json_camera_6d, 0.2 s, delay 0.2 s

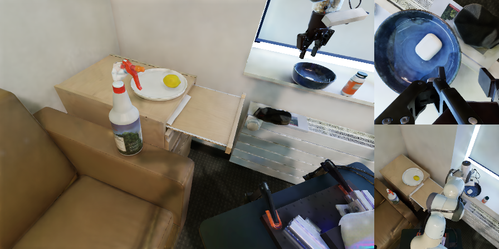R 512 -296 767, 10 70 71, -98 20 -5, 50. Camera 484, 7 -71 -70
{"arm": {"position": [0.512, -0.296, 0.767], "rotation": [0.176, 0.691, -0.701, -0.979, 0.198, -0.050], "gripper": 0.050}}

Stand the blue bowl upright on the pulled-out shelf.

{"arm": {"position": [0.509, -0.272, 0.801], "rotation": [0.175, 0.692, -0.701, -0.979, 0.198, -0.049], "gripper": 0.050}}
